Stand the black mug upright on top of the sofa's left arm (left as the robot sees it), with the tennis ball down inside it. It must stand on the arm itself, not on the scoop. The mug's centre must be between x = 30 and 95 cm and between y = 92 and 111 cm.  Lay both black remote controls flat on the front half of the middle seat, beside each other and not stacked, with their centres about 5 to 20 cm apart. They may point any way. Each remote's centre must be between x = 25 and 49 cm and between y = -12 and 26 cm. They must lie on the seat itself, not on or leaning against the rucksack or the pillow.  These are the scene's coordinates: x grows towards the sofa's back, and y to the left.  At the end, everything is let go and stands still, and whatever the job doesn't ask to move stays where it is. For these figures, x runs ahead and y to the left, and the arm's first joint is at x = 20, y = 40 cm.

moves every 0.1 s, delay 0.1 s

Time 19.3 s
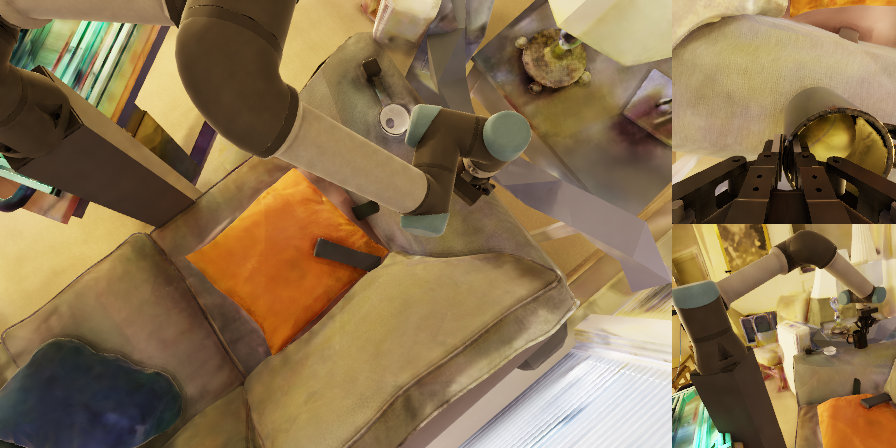C580 R574747317501600500425501567006

R500518504
R498511502
R498508502
R498505502
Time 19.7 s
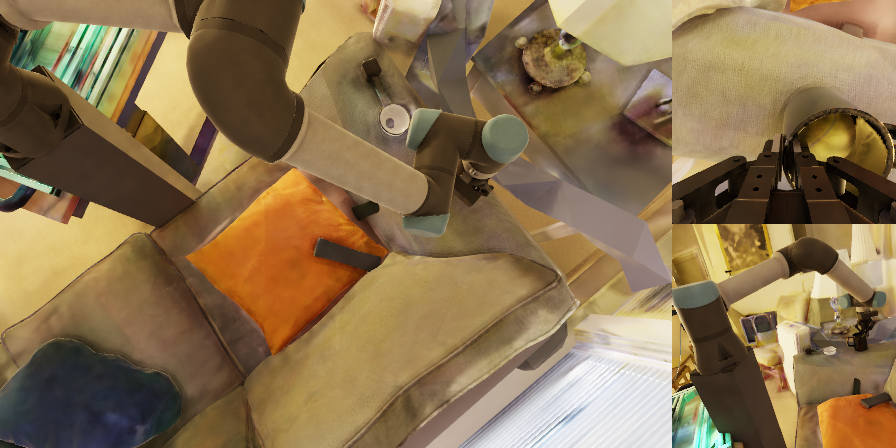C580 R574750317501600500425501567006

R498505502
R498505502
R499503502
R499502501
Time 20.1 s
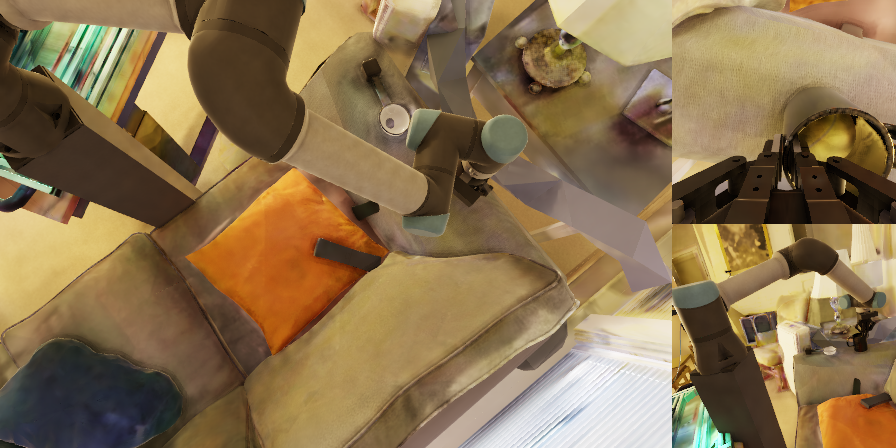C580 R574751318500600500425500567006

hold
hold
R500500500500500500526
R500499500500500500526
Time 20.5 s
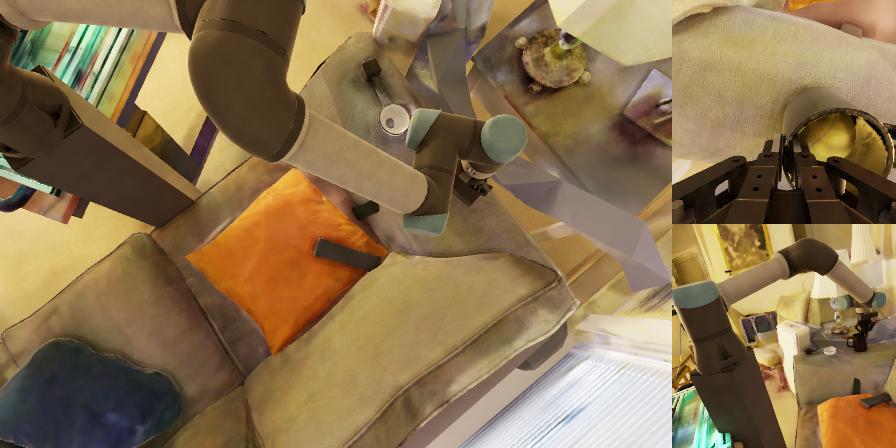C580 R574752318500600500425500567006

R500499500500500500525
R500499500500500500512
hold
hold
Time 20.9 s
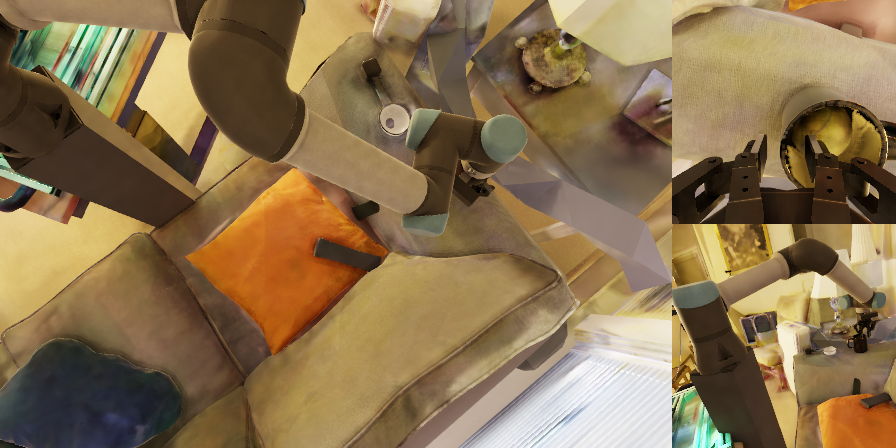C580 R574752318500600500425500567031

R500493500
R500486500
R499473500
R498464499
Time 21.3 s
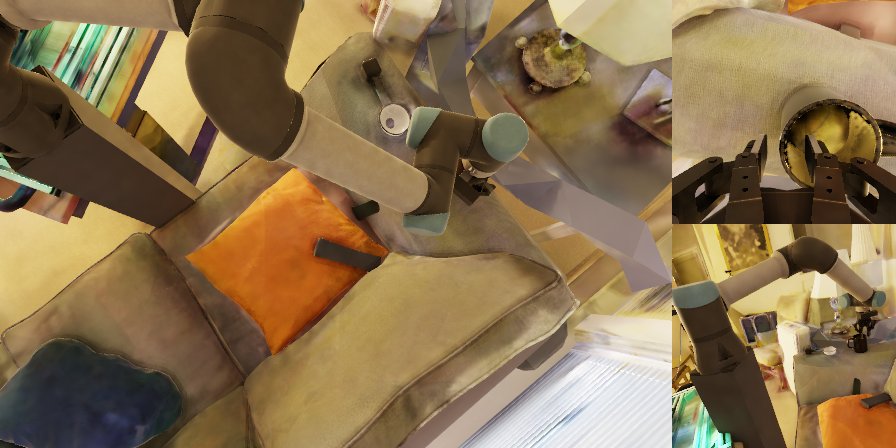C580 R573748318500600500425500567031

R487468494500502499500
R476478490500504499500
R459489483500509498507
R450493479500513497507
